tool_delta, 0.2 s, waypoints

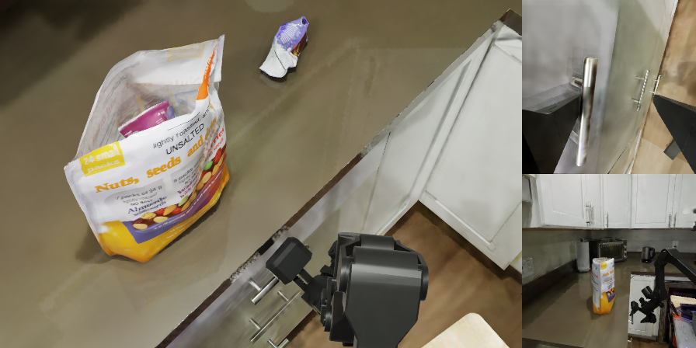R 64 1134 385, -34 79 51, 67 58 -46, 86. Camera 988, 0 89 45, 100 0 0

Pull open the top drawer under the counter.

R501506494498499495499
